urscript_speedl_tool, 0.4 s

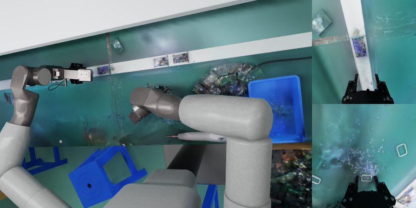R -243 880 -71, 0 100 0, -62 0 79, 40. L -630 830 19, 0 100 0, -6 0 -100, 46. Camera 895, -32 94 -12, 95 32 0

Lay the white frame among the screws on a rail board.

speedl(in_tool([0.000, 0.000, 0.006, 0.00, 0.00, 0.00]), a=5) # right
rq_move(112) # right
speedl(in_tool([0.000, 0.000, 0.000, 0.00, 0.00, 0.00]), a=5) # left
rq_move(88) # left
